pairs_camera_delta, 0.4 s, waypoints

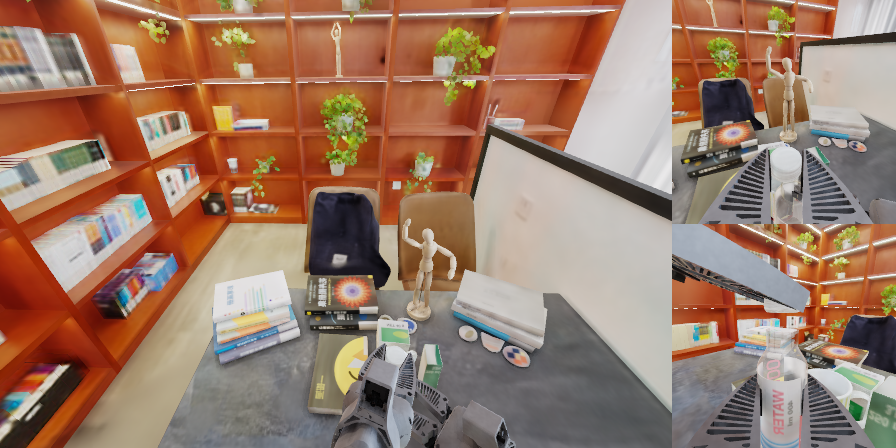R 123 351 578, -69 -20 70, 71 -36 60, 54. L 117 259 531, 39 -14 91, 91 20 -37, 41. Base. Camera 716, -1 -86 -50

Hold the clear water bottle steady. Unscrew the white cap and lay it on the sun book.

R: position x=+0 y=+0 z=+0 rotation rx=+0.0 ry=+0.1 rz=+0.0 grip=-9 | L: position x=-3 y=-2 z=+1 rotation rx=-0.1 ry=+0.2 rz=+0.1 grip=-10 | base forward=+0 left=+0 turn_left=+0.0
